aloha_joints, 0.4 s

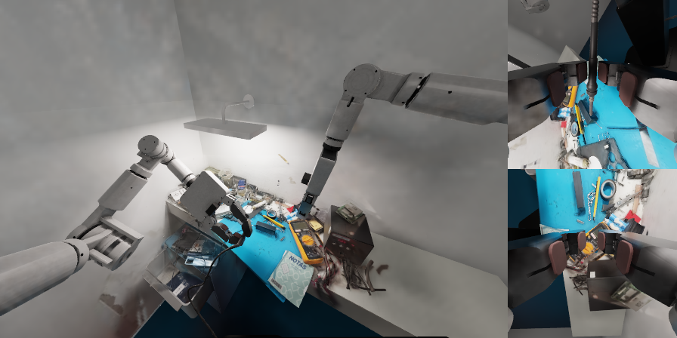R joints 36 74 -14 -68 124 93 -10, 456 -196 152, 7 10 -99, 85 -52 1, 34. L joints -142 -82 122 -85 -99 102 110, 372 21 116, -46 -74 -49, -27 64 -72, 25. Torso joints 97. Base. Camera 53 -1 580, 87 -1 -50, 0 -100 0
[-2.487, -1.437, 2.125, -1.477, -1.721, 1.783, 1.921, 0.24, 0.629, 1.293, -0.246, -1.191, 2.165, 1.620, -0.169, 0.33, 0.097, 0.000, 0.000, 0.000]

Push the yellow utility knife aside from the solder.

[-2.482, -1.423, 2.119, -1.475, -1.731, 1.798, 1.935, 0.24, 0.596, 1.354, -0.246, -1.129, 2.155, 1.619, -0.183, 0.34, 0.097, 0.000, 0.000, 0.000]
